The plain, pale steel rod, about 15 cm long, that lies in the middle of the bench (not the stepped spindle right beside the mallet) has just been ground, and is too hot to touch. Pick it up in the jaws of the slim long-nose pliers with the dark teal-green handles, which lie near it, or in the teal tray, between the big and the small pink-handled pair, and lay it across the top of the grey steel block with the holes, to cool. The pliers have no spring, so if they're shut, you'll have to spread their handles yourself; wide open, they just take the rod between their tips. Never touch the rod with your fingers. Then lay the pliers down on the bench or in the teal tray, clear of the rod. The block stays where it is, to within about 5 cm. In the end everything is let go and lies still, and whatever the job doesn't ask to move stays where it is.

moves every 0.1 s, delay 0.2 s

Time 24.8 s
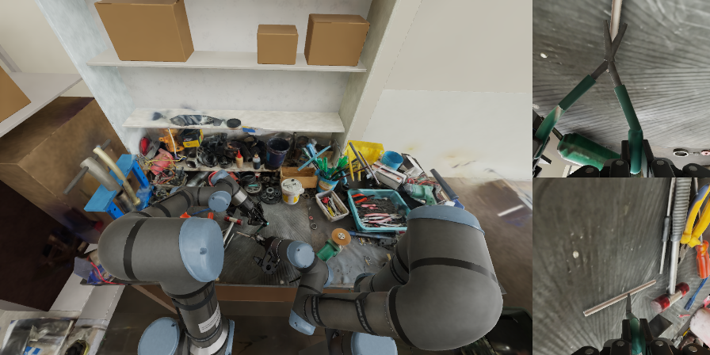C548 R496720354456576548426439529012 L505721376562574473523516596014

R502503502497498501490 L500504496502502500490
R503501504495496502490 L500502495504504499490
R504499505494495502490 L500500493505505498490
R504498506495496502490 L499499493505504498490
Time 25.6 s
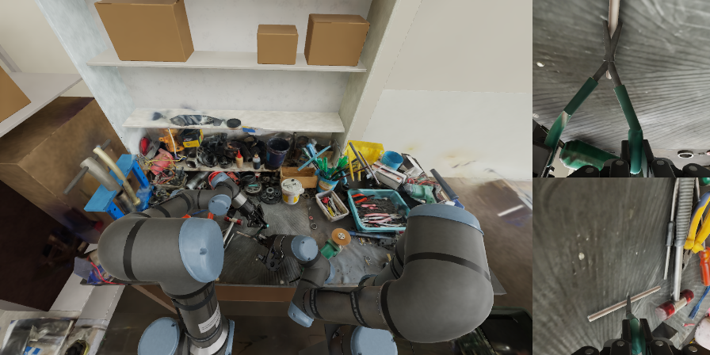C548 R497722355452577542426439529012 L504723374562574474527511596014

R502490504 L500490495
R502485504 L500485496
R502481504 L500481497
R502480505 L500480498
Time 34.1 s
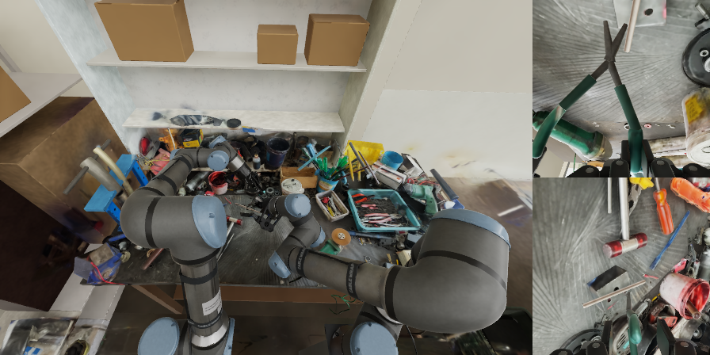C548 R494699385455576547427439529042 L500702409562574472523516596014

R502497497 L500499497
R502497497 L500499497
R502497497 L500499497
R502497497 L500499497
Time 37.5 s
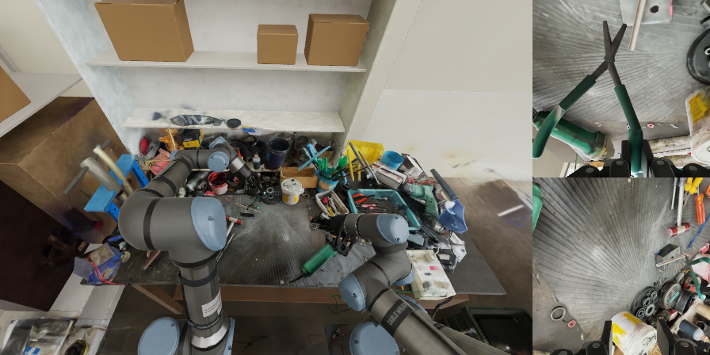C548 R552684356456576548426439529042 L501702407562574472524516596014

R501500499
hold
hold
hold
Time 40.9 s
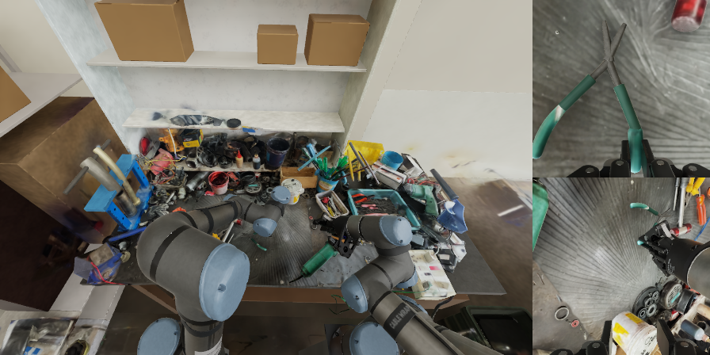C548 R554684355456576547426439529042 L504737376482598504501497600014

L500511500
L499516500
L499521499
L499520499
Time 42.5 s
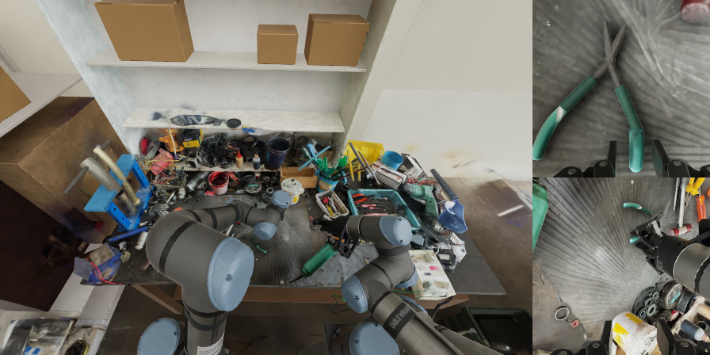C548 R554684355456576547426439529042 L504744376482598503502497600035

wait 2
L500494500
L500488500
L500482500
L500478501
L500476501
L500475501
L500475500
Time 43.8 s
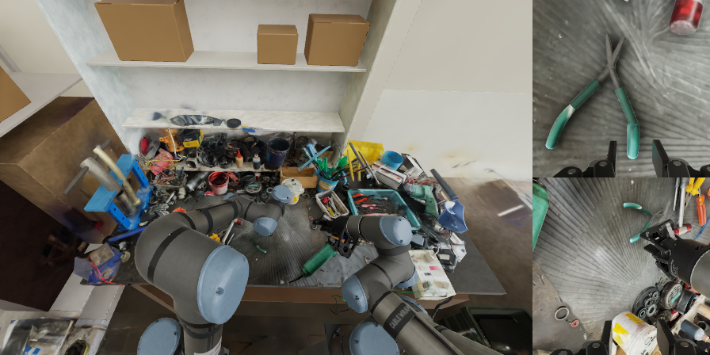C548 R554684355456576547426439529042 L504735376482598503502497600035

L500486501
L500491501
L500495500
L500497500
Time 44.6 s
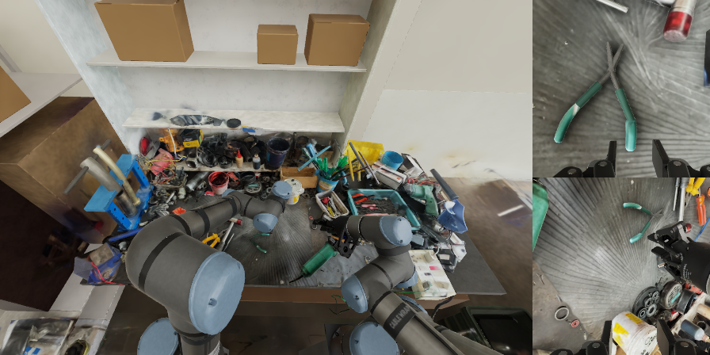C548 R554684355456576547426439529042 L504729376482598504502497600035

hold
hold
hold
hold
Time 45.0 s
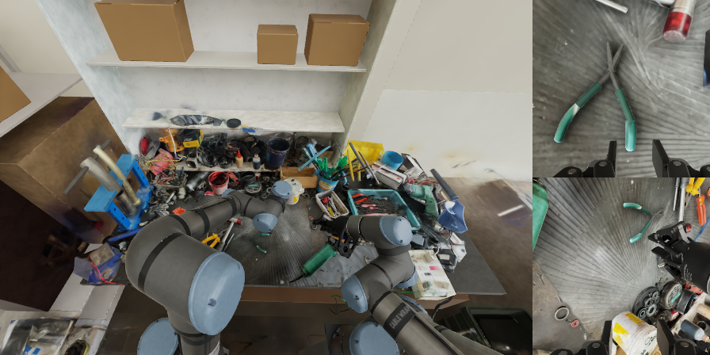C548 R554684355456576547426439529042 L504729376482598504502497600035

hold
hold
hold
hold
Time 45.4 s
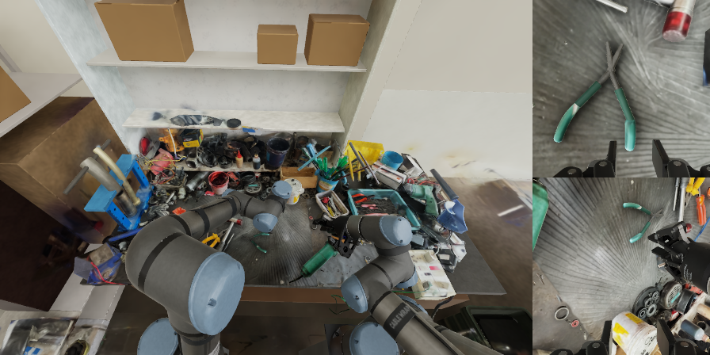C548 R554684355456576547426439529042 L504729376482598504502496600035

hold
hold
hold
hold
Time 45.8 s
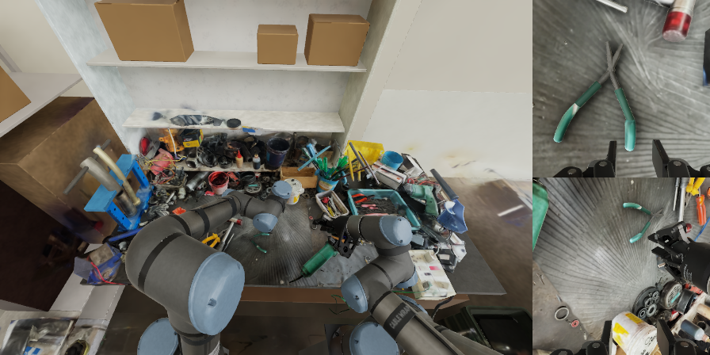C548 R554684355456576547426439529042 L504729376482598504502497600035

done
